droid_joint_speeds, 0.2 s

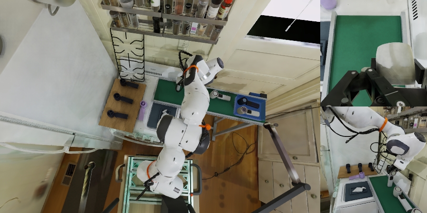R joints -23 29 2 -92 34 109 63, 653 -114 200, 9 56 -83, 99 -17 -1, 56. Camera 132 -7 1152, 31 3 -95, 6 -100 -1

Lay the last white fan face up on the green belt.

[0.04, -0.05, -0.02, -0.02, -0.06, 0.01, 0.06, 0.82]
